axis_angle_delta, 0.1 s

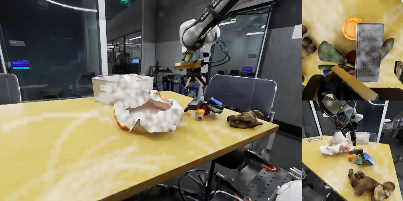R 516 -112 136, -11 -21 -97, 94 31 -17, 78. Camera 29 545 296, 78 -57 -26, -59 -81 4

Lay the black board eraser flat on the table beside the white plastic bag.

position: 0.2 -0.3 0.0; rotation: -0.86 -0.35 -0.37 0.6
